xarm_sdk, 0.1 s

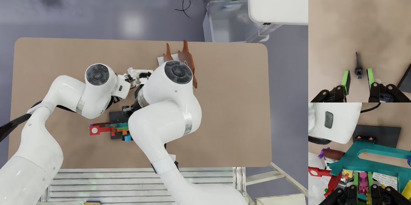R 491 31 223, -28 31 -91, 7 -94 -35, 14. L 613 137 24, 0 0 -100, -90 -44 0, 32. Camera 476 10 1020, 8 -6 -99, 0 -100 6
right.set_servo_cartesian([490.6, 30.6, 223.2, -159.1, 14.0, 9.8])
right.set_gripper_position(145)
left.set_servo_cartesian([612.9, 137.2, 23.5, 180.0, -0.2, -63.8])
left.set_gripper_position(333)

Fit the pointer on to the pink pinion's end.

right.set_servo_cartesian([490.4, 30.7, 223.3, -159.1, 14.1, 9.9])
right.set_gripper_position(3)
left.set_servo_cartesian([612.8, 137.1, 20.2, 180.1, -0.3, -63.8])
left.set_gripper_position(335)
